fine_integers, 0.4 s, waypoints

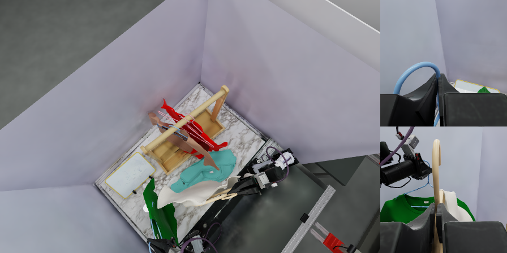R 123 -16 638, 37 77 53, 90 -43 1, 7. L 241 337 646, 91 34 23, 37 -92 -9, 5. Camera 286 58 1478, 19 -20 -96, -73 -68 0
12323,-1624,63838,-10089,-6414,-18208,650,24133,33735,64624,-17450,-2272,-21613,453

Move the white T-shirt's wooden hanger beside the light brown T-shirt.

24580,-1413,60658,-14037,-2957,-22335,0,24123,33735,64630,-17444,-2245,-21597,0
